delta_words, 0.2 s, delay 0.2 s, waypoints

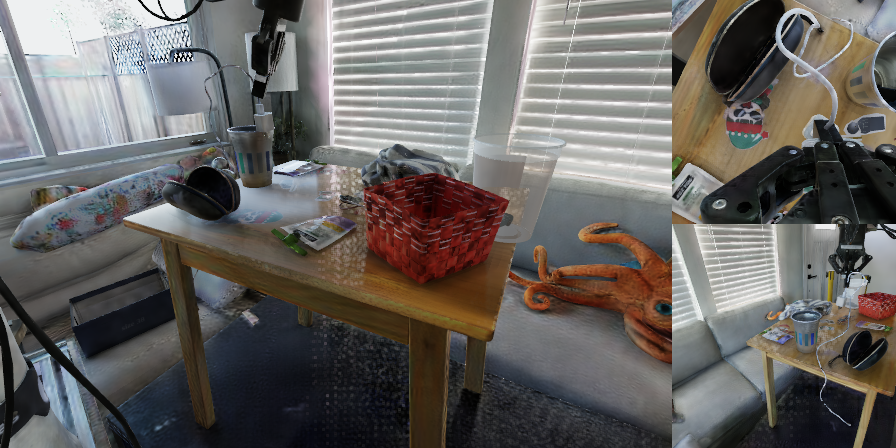R -130 22 639, -34 93 9, 7 -7 99, 2. Camera 226, -1 39 92, 100 2 0

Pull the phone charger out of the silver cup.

R right 2 down 58 near 32 tipnear 5 cw 22 tipright 3 close 2
